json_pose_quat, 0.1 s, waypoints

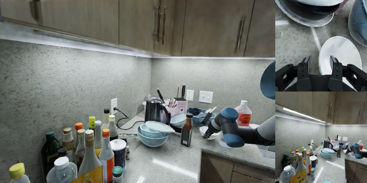R 733 -417 54, 53 -31 -79, 13 -89 44, 42. Camera 286 454 524, 82 -53 -21, -54 -84 3
{"arm": {"position": [0.733, -0.417, 0.054], "rotation": [0.201, 0.937, 0.123, 0.258], "gripper": 0.042}}

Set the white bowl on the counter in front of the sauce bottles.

{"arm": {"position": [0.736, -0.419, 0.051], "rotation": [0.206, 0.937, 0.122, 0.255], "gripper": 0.001}}
